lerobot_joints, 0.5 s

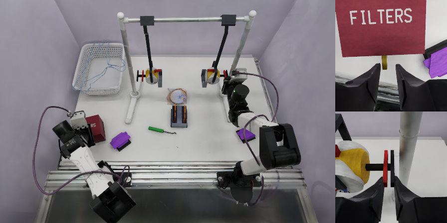R joints 8 84 38 44 8 -1, 444 -265 190, 100 0 -6, 0 -100 2, 17. L joints 42 40 32 -46 18 22, 163 400 98, 62 15 -77, 25 -97 1, 28. Camera -177 35 956, 50 0 -87, 0 -100 0
{"right_j1.pos": 7.7, "right_j2.pos": 84.4, "right_j3.pos": 37.6, "right_j4.pos": 43.8, "right_j5.pos": 8.4, "right_j6.pos": -0.9, "right_grip.pos": 20, "left_j1.pos": 42.0, "left_j2.pos": 40.5, "left_j3.pos": 32.4, "left_j4.pos": -45.9, "left_j5.pos": 17.6, "left_j6.pos": 21.7, "left_grip.pos": 32}

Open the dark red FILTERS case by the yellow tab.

{"right_j1.pos": 7.7, "right_j2.pos": 84.4, "right_j3.pos": 37.6, "right_j4.pos": 43.8, "right_j5.pos": 8.4, "right_j6.pos": -0.9, "right_grip.pos": 0, "left_j1.pos": 40.2, "left_j2.pos": 42.8, "left_j3.pos": 28.8, "left_j4.pos": -39.8, "left_j5.pos": 14.4, "left_j6.pos": 19.6, "left_grip.pos": 33}
